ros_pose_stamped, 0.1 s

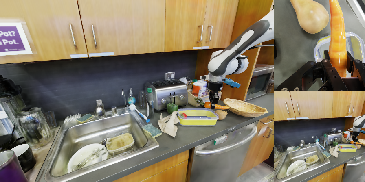R 431 -61 112, -6 4 -100, -75 66 7, 31. Camera -17 600 485, 89 -30 -34, -34 -94 -6
pose: {position: {x: 0.4308, y: -0.0606, z: 0.1117}, orientation: {x: 0.410, y: -0.911, z: -0.030, w: 0.020}}
gripper: {position: 0.0314}

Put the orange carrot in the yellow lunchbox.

pose: {position: {x: 0.4380, y: 0.0103, z: 0.1145}, orientation: {x: 0.467, y: -0.883, z: -0.043, w: 0.032}}
gripper: {position: 0.0003}
